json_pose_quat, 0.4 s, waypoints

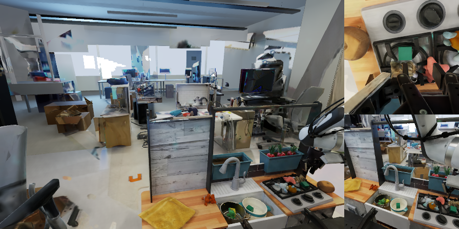R 619 -409 140, 13 -2 -99, 3 100 -2, 41. Camera -41 463 711, 95 -13 -28, -14 -99 0
{"arm": {"position": [0.619, -0.409, 0.140], "rotation": [0.064, 0.016, 0.998, -0.010], "gripper": 0.041}}

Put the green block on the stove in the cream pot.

{"arm": {"position": [0.622, -0.431, 0.128], "rotation": [0.068, 0.011, 0.998, -0.008], "gripper": 0.040}}
